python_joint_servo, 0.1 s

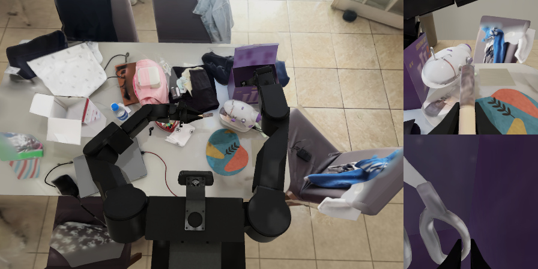R joints -76 13 100 -15 9 52 -6, 674 -316 72, 37 -14 -92, 92 22 33, 9. L joints 48 -33 -61 82 54 -49 -5, 422 -5 201, 0 -99 -13, -100 0 0, 15. Camera 2 -17 1172, 32 0 -95, 2 -100 0
right.servo_j([-1.325, 0.233, 1.740, -0.269, 0.164, 0.909, -0.102])
right.gripper.move(0.009)
left.servo_j([0.831, -0.568, -1.060, 1.438, 0.936, -0.851, -0.088])
left.gripper.move(0.015)

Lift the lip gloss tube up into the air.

right.servo_j([-1.320, 0.199, 1.777, -0.203, 0.154, 0.909, -0.136])
right.gripper.move(0.022)
left.gripper.move(0.010)
